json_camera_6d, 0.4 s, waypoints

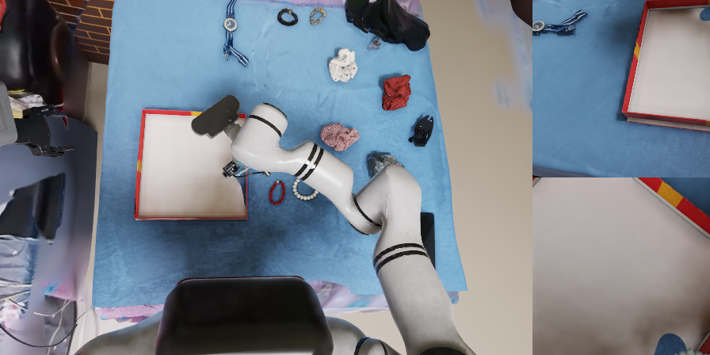R -65 -32 810, -18 11 98, 75 -63 21, 53. L -409 -92 679, 30 -13 95, 18 98 8, 63. Camera 861, 12 -21 -97
{"right": {"position": [-0.065, -0.032, 0.810], "rotation": [-0.635, -0.772, -0.035, 0.751, -0.627, 0.208], "gripper": 0.053}, "left": {"position": [-0.409, -0.092, 0.679], "rotation": [0.938, -0.148, -0.314, 0.180, 0.981, 0.076], "gripper": 0.063}}

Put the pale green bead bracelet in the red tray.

{"right": {"position": [-0.103, -0.061, 0.820], "rotation": [-0.562, -0.825, -0.051, 0.803, -0.560, 0.206], "gripper": 0.064}, "left": {"position": [-0.409, -0.092, 0.679], "rotation": [0.938, -0.146, -0.313, 0.178, 0.981, 0.077], "gripper": 0.064}}
